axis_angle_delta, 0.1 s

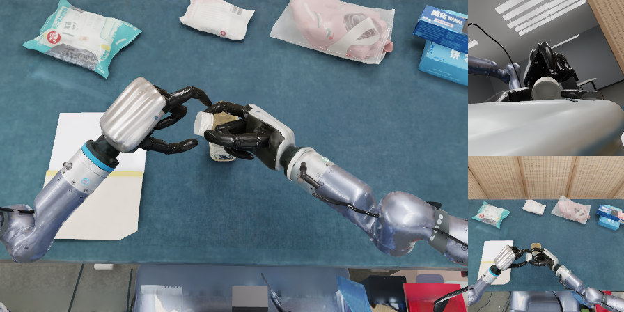R 340 74 262, -4 91 42, 90 21 -38, 36, tips -9 93 119, -24 125 141, -30 75 97, -42 82 78, -56 78 66. L 342 86 269, 4 -91 -42, 58 -32 75, 60, tips 6 84 129, 21 136 142, 26 80 93, 40 85 77, 55 82 65. Camera 22 16 845, 42 2 -91, 4 -100 0

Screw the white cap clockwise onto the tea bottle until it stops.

right rotation: 0.60 0.33 0.73 0.1; gripper: 0.0; thumb: 0.0 0.0 0.0; index: 0.0 0.0 0.0
left position: 0.0 -0.5 -0.3; rotation: -0.21 0.91 -0.36 0.2; gripper: 5.5; thumb: 0.0 -0.1 0.1
